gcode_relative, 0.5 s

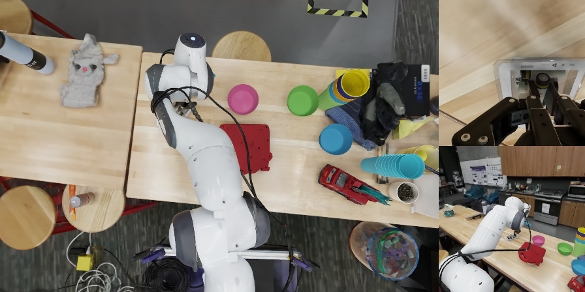R 668 179 34, -31 28 -91, -66 -75 -1, 14. Camera 449 -3 963, 6 3 -100, -1 -100 -3

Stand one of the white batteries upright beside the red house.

G91 G1 X-25.2 Y-22.6 Z36.7 A-17.9 B-17.1 C1.7 S0.2
